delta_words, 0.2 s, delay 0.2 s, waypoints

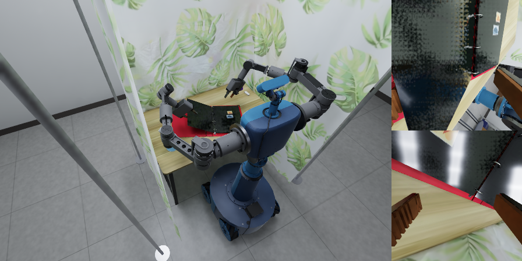R 262 1042 1193, -41 89 -17, -73 -44 -52, 68. L -25 1047 992, 67 74 11, 74 -67 3, 68. Camera 1166, 0 78 63, 100 0 0

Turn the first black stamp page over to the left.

R right 16 down 12 ccw 3 tipright 1 L left 8 down 16 open 1
